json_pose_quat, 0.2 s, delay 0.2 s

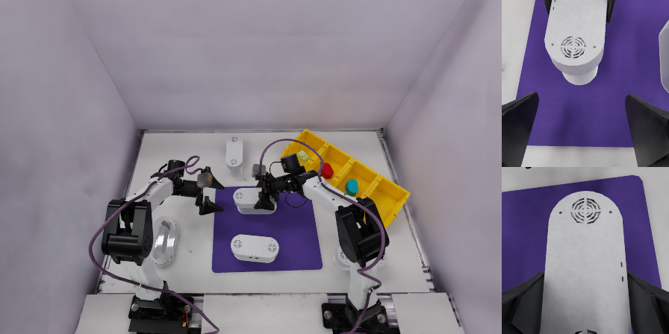R 369 13 95, -3 87 -49, 100 -1 -7, 70. L 355 142 109, 6 -95 -29, -100 -7 4, 86. Camera -83 6 989, 55 3 -84, 4 -100 -1
{"right": {"position": [0.369, 0.013, 0.095], "rotation": [0.377, -0.626, -0.595, -0.334], "gripper": 0.070}, "left": {"position": [0.355, 0.142, 0.109], "rotation": [0.417, 0.598, -0.538, 0.423], "gripper": 0.086}}

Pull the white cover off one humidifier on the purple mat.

{"right": {"position": [0.364, 0.022, 0.101], "rotation": [0.398, -0.587, -0.605, -0.361], "gripper": 0.030}, "left": {"position": [0.353, 0.142, 0.085], "rotation": [0.418, 0.587, -0.545, 0.427], "gripper": 0.087}}
